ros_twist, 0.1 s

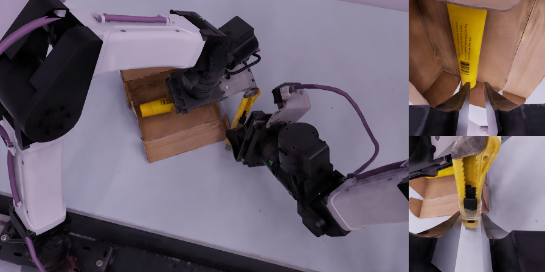R 288 42 70, 71 64 -28, 52 -75 -40, 25. L 330 178 63, 30 24 -92, -75 -53 -38, 19. Camera -112 3 723, 49 13 -86, 25 -97 0

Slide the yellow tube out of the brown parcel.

right_twist: {linear: {x: 0.007, y: -0.002, z: 0.001}, angular: {x: 0.00, y: 0.00, z: 0.00}}
right_gripper: {position: 0.000}
left_twist: {linear: {x: 0.006, y: 0.008, z: -0.011}, angular: {x: 0.12, y: -0.12, z: -0.07}}
left_gripper: {position: 0.000}
